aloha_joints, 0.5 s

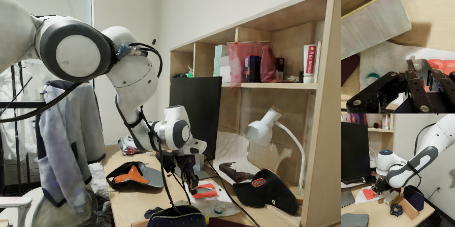R joints -12 50 23 -93 -43 148 52, 729 89 61, 24 -7 -97, 25 97 0, 17. Camera 234 -495 472, 54 83 -14, 84 -55 2
[-0.217, 0.868, 0.397, -1.618, -0.742, 2.590, 0.901, 0.19]

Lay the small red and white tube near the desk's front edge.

[-0.244, 0.831, 0.423, -1.664, -0.717, 2.565, 0.890, 0.04]
